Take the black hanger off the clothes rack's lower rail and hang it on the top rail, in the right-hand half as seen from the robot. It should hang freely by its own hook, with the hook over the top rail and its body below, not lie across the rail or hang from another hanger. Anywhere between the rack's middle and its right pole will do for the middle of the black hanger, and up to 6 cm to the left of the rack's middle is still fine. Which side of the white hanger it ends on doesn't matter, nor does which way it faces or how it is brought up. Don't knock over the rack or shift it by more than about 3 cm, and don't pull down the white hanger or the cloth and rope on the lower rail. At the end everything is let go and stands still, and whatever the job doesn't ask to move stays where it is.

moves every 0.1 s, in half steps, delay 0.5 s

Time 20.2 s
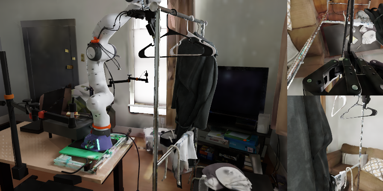C513 R521498536517598489552500585018e439511586

R502498498
R504498498
R504498498
R504500498
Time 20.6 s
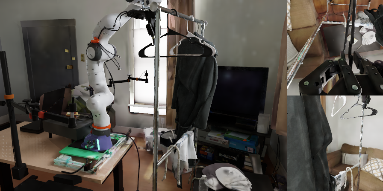C513 R521498536517598489552500585021e439511586

R500488498496500496509
R496478500493500492509
R486456507489500483523
R477436514484500477516
R458420527478500465528
R442410536473502460520
R431412543469504454521
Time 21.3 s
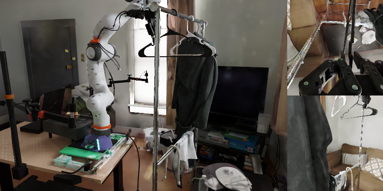C513 R521497536518598489552500585030e437511587

R423416547467506452513
R421426548467506452518
R423434543467506454513
R438454530473506464511
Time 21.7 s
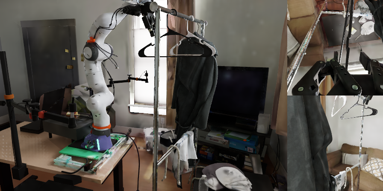C513 R517484538537590479551499586058e425511591

R451470519478506473500
R468484506485506483505
R482490497487508487500
R493496488489508493500
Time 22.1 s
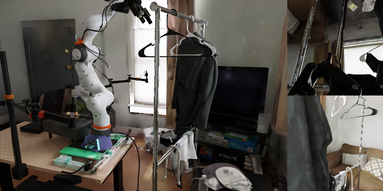C513 R508470546557576467552498586079e409514598

R497498484492508497500
R499500484494506500500
R499498482496506500500
R499496482496506500500
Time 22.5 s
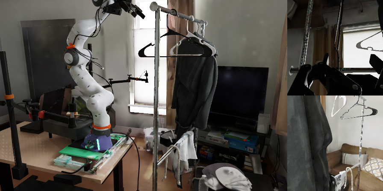C513 R501465551566565462551498586083e396520603

R497494484496506500500
R497496486496506500500
R499496490
R500498494
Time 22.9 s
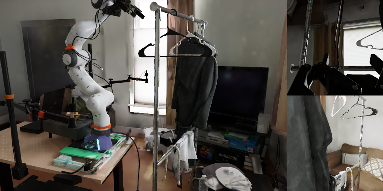C513 R501465551567563461551498586083e393521605

hold
hold
hold
hold
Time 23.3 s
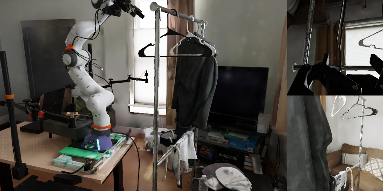C513 R500465549566562458554500584083e393521605

hold
hold
hold
hold
